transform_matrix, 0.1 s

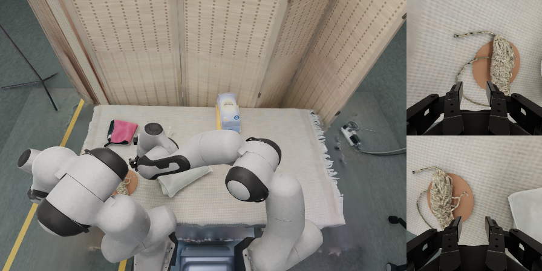R 319 359 136, -12 31 -94, 34 -88 -33, 36. L 232 588 132, 11 -30 -95, 35 -88 32, 36. Camera -110 48 1203, 52 2 -86, 8 -100 3
right matrix: 0.932 0.341 -0.120 0.319 0.362 -0.880 0.308 0.359 0.000 -0.330 -0.944 0.136; gripper: 0.036
left matrix: 0.929 0.353 0.114 0.232 0.371 -0.877 -0.305 0.588 -0.008 0.325 -0.946 0.132; gripper: 0.036

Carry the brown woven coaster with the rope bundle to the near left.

right matrix: 0.934 0.335 -0.125 0.318 0.357 -0.882 0.308 0.362 -0.007 -0.332 -0.943 0.133; gripper: 0.035
left matrix: 0.929 0.352 0.114 0.233 0.370 -0.878 -0.304 0.588 -0.007 0.325 -0.946 0.132
